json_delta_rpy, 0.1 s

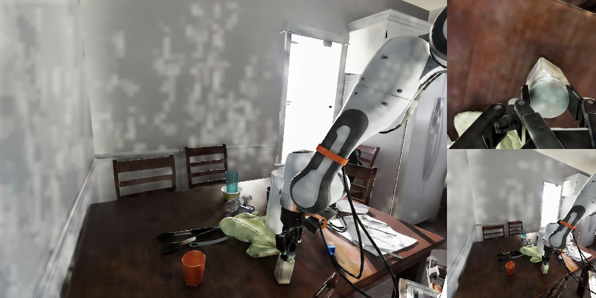R 391 -63 103, 2 0 -100, 15 99 1, 44. Camera 174 570 572, 61 -77 -20, -78 -62 3

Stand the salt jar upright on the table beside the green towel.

{"arm": {"position": {"x": 0.3, "y": -0.3, "z": -0.4}, "grip": 0.05}}
